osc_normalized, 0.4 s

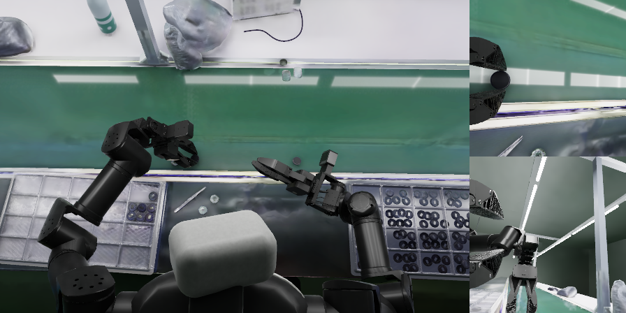R 417 -79 190, 33 89 32, 17 27 -95, 44. L 493 122 19, 0 -51 -86, -100 0 -1, 27. Camera 15 -37 1245, 37 2 -93, 2 -100 -1

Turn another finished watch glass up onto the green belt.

[0.004, -0.010, -0.002, 0.000, 0.000, 0.000, 0.03, -0.005, -0.001, -0.029, 0.009, -0.003, 0.002, 0.66]
